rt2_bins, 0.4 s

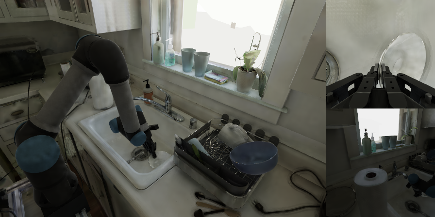R 472 -27 -121, -1 -55 -83, -1 -83 55, 5. Camera 2 -587 665, 59 60 -54, 72 -69 1

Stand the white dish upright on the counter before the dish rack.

0 112 130 194 129 128 121 255
